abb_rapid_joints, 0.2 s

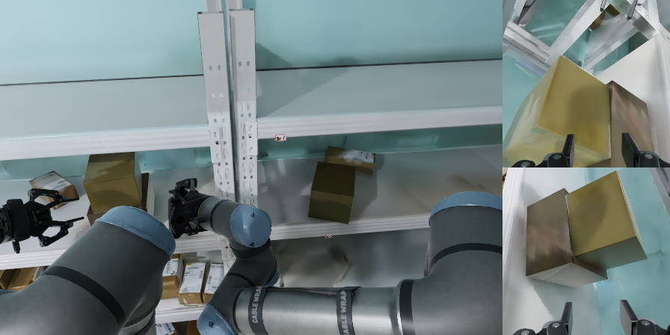R joints -24 -98 -112 10 72 -64, 468 227 159, 64 70 -33, 46 0 89, 48. L joints -17 -81 -103 -136 30 199, 434 470 160, 73 -61 -32, -57 -27 -78, 47. Camera -181 -5 696, 83 4 -55, 3 -100 -2
T_ROB_R: MoveAbsJ [-24.0,-97.6,-112.3,9.8,72.3,-64.4], vmax, fine, tool0;
T_ROB_R: g_MoveTo 47.6;
T_ROB_L: MoveAbsJ [-16.8,-80.8,-103.0,-135.9,29.5,198.6], vmax, fine, tool0;
T_ROB_L: g_MoveTo 46.9;

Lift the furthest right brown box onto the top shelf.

T_ROB_R: MoveAbsJ [-24.5,-100.5,-109.1,10.1,74.6,-67.5], vmax, fine, tool0;
T_ROB_R: g_MoveTo 47.5;
T_ROB_L: MoveAbsJ [-17.4,-83.0,-101.2,-138.0,30.2,202.7], vmax, fine, tool0;
T_ROB_L: g_MoveTo 46.3;
